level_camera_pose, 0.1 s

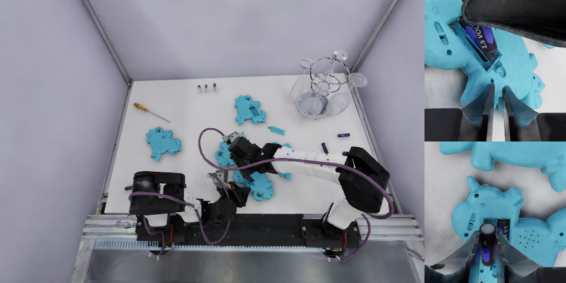R 62 866 356, -28 87 40, 84 2 55, 13. L 72 887 285, 55 29 79, 70 -67 -24, 8. Camera 934, -6 87 49, 100 6 0
R515717339472587540584502555013 L518722321555529579570433476008

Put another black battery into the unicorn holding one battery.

R516721338476590537584500554000 L514728320553536577577442474009
